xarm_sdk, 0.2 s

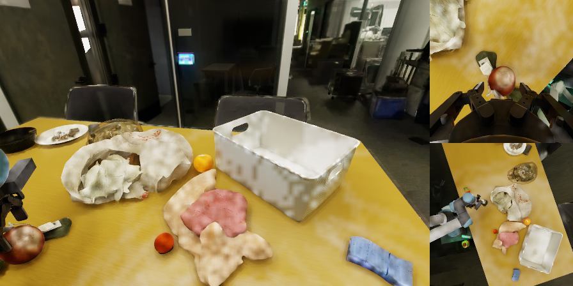R 254 223 73, 0 0 -100, -75 -67 0, 85. Camera 116 -335 470, 81 33 -48, 36 -93 -3
arm.set_servo_cartesian([253.7, 223.1, 73.2, 179.7, 0.1, -48.3])
arm.set_gripper_position(849)

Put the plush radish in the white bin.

arm.set_servo_cartesian([253.8, 223.1, 49.1, 179.6, 0.2, -48.3])
